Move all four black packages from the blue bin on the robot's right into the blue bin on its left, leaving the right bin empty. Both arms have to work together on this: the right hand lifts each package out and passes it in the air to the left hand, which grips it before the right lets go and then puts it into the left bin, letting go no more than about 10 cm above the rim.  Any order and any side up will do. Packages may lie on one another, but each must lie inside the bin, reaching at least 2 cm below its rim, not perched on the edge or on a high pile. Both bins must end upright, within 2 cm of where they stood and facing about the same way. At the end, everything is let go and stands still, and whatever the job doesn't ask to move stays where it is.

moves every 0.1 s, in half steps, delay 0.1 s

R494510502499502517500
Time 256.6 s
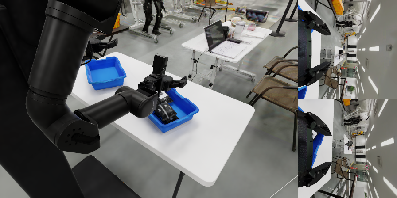C539 R536615443555518582583501444103e449582328 L451599514560498580580498440104e354583404

R486520504502502535500
R480518506503506544500e511498488
R479522504501508549500e514502493
R472524509499508553500
R478524507499512556500
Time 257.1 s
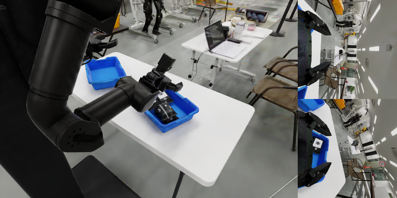C539 R530624444548540578571534439103e451582328 L451599514560498580580498440104e354583404

R482518509500518555500e524514518
R484520508496520553500e534516518
R479524509494520552500
R482524509495522551500
R482528509494526552500e530514528
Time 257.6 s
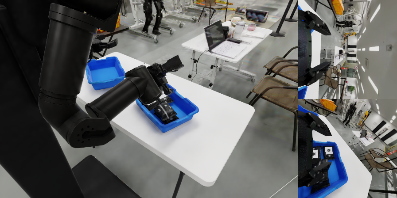C539 R524630446535564569534560427103e455586334 L451599514560498580580498440104e354583404

R481532508491528552500e534514526
R477530513489530548500
R474530512488532547500
R472528516488534547500e526510533
R473530513486534545500e532510534
